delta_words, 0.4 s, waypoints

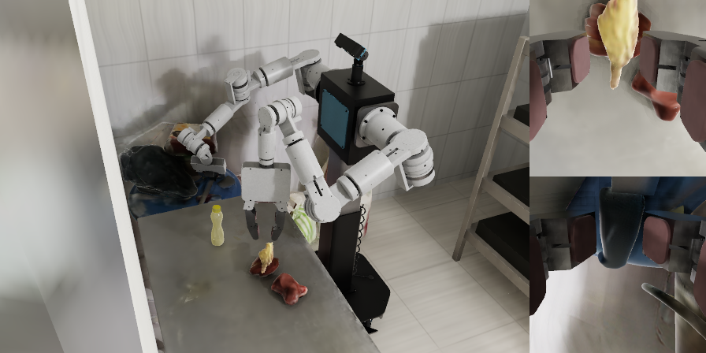R -264 1357 1995, -1 74 67, -99 -10 9, 36. L 2 1072 1209, -2 100 -3, 100 1 -9, 53. Camera 1232, 0 56 83, 100 0 0

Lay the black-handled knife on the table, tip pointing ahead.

R right 6 up 20 near 9 tipaway 0 close 1 L right 0 tipaway 0 close 1
